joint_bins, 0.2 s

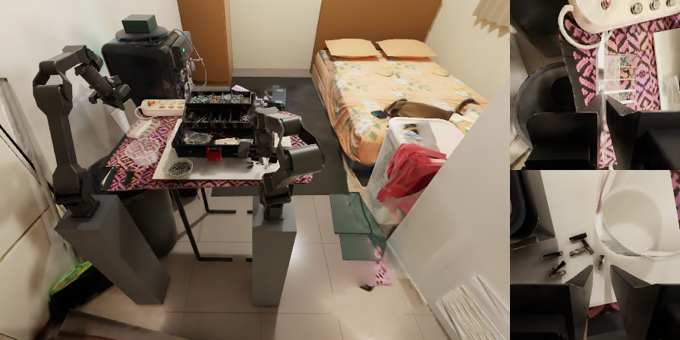R joints 15 59 32 -50 8 26, 186 -286 22, 27 -7 -96, -20 -98 2, 20. L joints 10 127 120 -78 20 21, 450 331 92, 13 -32 -94, -23 -93 28, 1. Camera -462 -249 628, 71 0 -70, 1 -100 0

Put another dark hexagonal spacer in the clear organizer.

126 132 123 137 128 126 57 128 128 128 128 128 128 0
